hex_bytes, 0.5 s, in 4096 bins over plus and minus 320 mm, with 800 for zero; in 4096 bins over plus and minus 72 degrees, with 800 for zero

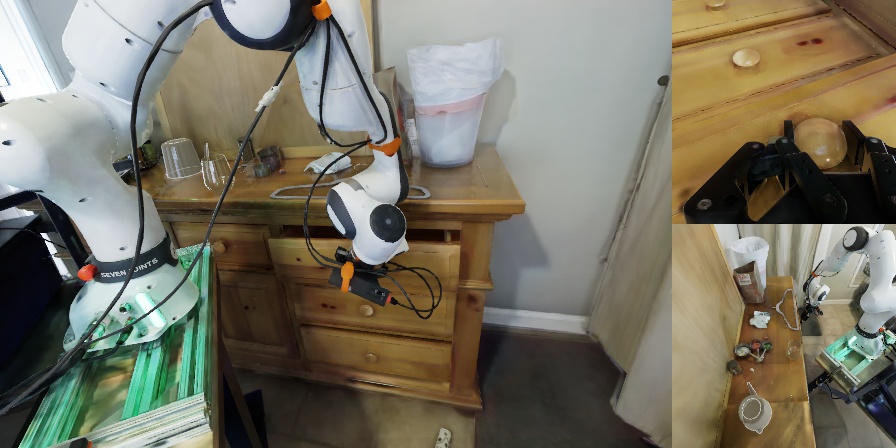R -6 535 735, -20 75 63, -88 -42 22, 46. Camera 347, -5 46 88, 99 11 0

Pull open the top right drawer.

8D780076E800800800F0C
